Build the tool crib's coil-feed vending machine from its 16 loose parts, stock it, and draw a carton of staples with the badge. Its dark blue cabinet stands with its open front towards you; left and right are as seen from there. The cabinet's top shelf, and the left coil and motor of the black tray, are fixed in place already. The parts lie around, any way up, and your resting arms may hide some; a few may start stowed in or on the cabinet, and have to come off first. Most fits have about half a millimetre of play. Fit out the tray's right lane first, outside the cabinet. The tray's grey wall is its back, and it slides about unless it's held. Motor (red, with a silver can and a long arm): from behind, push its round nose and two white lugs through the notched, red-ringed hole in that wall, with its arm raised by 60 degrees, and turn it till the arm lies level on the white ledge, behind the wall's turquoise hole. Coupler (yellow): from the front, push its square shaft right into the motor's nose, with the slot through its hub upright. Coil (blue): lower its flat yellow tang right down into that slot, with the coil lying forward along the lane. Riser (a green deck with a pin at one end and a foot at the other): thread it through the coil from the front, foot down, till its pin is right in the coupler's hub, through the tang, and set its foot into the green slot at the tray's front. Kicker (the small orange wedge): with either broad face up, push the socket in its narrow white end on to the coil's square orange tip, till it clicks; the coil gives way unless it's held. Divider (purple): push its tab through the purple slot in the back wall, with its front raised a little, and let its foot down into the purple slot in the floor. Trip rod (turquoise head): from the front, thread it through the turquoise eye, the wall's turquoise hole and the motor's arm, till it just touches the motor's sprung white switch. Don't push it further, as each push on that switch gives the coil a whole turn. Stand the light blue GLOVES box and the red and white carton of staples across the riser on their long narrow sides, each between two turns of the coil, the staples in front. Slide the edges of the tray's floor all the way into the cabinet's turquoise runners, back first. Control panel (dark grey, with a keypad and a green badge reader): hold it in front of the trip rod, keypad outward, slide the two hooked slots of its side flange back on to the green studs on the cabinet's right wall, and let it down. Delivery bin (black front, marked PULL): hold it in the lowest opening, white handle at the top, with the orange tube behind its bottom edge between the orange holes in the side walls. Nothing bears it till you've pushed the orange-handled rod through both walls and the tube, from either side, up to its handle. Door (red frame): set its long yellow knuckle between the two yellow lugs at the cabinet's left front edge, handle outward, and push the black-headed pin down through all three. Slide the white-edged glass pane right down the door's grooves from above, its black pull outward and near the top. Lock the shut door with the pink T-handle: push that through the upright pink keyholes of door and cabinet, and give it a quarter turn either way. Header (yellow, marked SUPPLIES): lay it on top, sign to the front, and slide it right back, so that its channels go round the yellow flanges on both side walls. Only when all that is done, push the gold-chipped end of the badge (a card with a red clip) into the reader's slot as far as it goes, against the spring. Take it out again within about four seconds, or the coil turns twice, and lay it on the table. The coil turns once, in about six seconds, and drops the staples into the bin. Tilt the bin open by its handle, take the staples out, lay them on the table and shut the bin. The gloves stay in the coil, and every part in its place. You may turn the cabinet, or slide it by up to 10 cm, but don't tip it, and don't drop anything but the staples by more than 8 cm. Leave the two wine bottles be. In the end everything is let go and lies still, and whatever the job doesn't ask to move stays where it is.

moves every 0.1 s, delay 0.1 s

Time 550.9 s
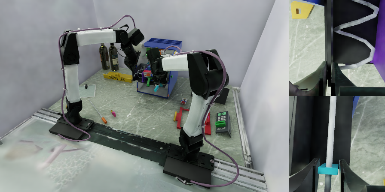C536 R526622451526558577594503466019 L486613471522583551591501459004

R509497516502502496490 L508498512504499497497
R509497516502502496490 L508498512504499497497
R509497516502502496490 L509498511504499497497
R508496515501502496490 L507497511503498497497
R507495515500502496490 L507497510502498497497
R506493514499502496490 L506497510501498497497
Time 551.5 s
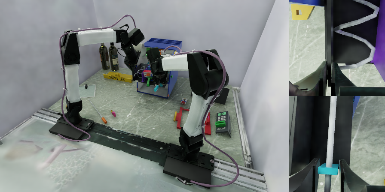C536 R526622451526559577594503466019 L486613472522584550591501459004

R505493513498502496490 L505497509500498497497
R505493513499501496490 L505497509501498496497
R505494513500501496490 L505497509501498496497
R505494513502501496490 L505497508502498497497
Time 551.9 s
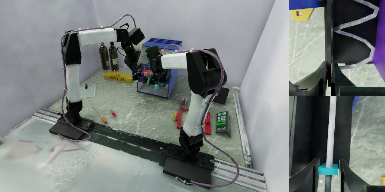C536 R526621451527561574594502465018 L486613472522585549591500459004

R505494513502501496490 L505497508502498497497
R505494513502501496490 L505497508502498497497
R505494512502501496490 L505497508503498497497
R505495512503501497490 L505497508503498497497
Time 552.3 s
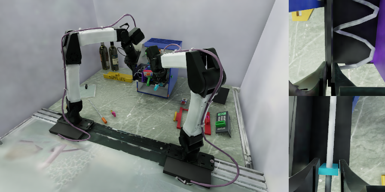C536 R526621451527562573594501465018 L486613472522585548591500459004

R505495512504501497490 L505497508503498497497
R505495512504501497490 L504497508503498497497
R506495515504501497490 L506498510503498497497
R507495517504501497490 L507498513503498497497
R508495519504501497490 L508498515503498497497
R509495522504501497490 L509498517503498496497
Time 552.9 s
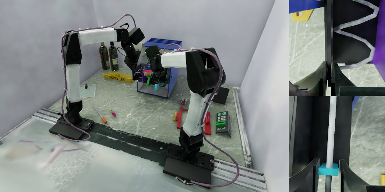C536 R526621452527563573594500465018 L486613472522585548591500459004

R509496524505501497490 L509498519504498496497
R510496525505501497490 L510498520504498496497
R510496523506501497490 L510498519504498496497
R509495522506500497490 L509498517505498496497
